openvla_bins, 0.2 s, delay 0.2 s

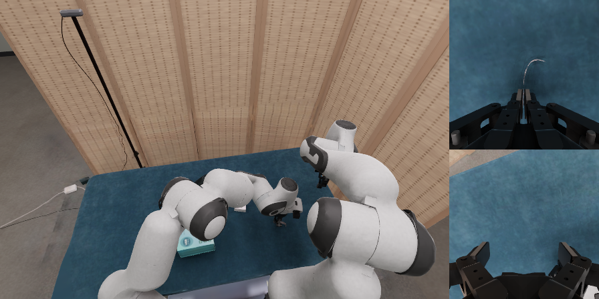R 430 134 1036, 0 68 73, -18 72 -67, 85. L 258 356 1130, 1 67 74, -11 74 -67, 3. Camera 1106, -1 -68 -73

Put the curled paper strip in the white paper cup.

128 128 128 128 128 128 255 124 117 116 127 128 128 1
